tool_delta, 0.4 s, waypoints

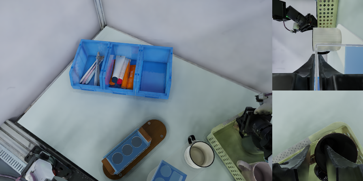R 419 688 213, 2 66 75, 100 1 -4, 24. L 103 685 -49, 98 -1 18, 1 100 0, 4. Camera 770, -1 89 45, 100 2 0

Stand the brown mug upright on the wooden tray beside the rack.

R501499500501499500476 L500506498497501501520
